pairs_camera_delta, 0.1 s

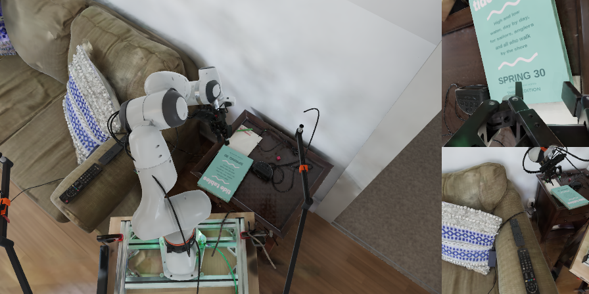R 12 -23 1682, 19 88 43, -61 -24 76, 48. Camera 1596, -1 -45 -89

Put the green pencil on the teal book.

position x=+38 y=-32 z=+24 rotation rx=+14.6 ry=+2.7 rz=+13.2 grip=-9
